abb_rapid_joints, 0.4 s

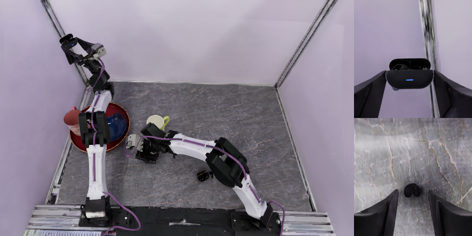R joints 55 131 97 -22 -19 -27, 263 165 26, 1 63 -78, 100 -2 0, 45. L joints 6 156 135 82 -27 49, 619 477 375, 38 51 77, 86 -49 -11, 68. Camera -101 24 939, 54 0 -84, 2 -100 1
T_ROB_R: MoveAbsJ [55.2,130.9,96.8,-22.2,-19.0,-27.3], vmax, fine, tool0;
T_ROB_R: g_MoveTo 45.1;
T_ROB_L: MoveAbsJ [6.4,156.0,134.8,81.5,-27.4,48.8], vmax, fine, tool0;
T_ROB_L: g_MoveTo 68.2;

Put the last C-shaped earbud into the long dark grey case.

T_ROB_R: MoveAbsJ [55.1,132.0,96.9,-21.7,-19.7,-27.6], vmax, fine, tool0;
T_ROB_R: g_MoveTo 28.3;
T_ROB_L: g_MoveTo 45.1;
